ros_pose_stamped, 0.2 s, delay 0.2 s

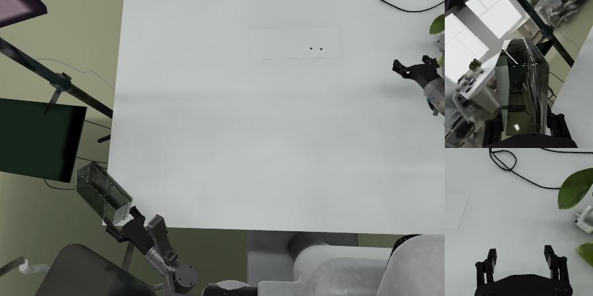R 576 -242 109, 80 10 -59, 13 -99 1, 72. L 127 577 151, 64 77 0, 60 -51 -62, 57. Camera 143 191 991, 20 11 -97, 2 -99 -11
right_pose: {position: {x: 0.5758, y: -0.2418, z: 0.1094}, orientation: {x: -0.889, y: -0.058, z: -0.453, w: 0.024}}
right_gripper: {position: 0.0724}
left_pose: {position: {x: 0.1274, y: 0.5766, z: 0.1513}, orientation: {x: -0.705, y: -0.071, z: -0.506, w: 0.492}}
left_gripper: {position: 0.0567}

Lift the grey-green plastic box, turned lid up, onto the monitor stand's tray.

left_pose: {position: {x: 0.1703, y: 0.5847, z: 0.1698}, orientation: {x: -0.676, y: -0.195, z: -0.568, w: 0.427}}
left_gripper: {position: 0.0163}
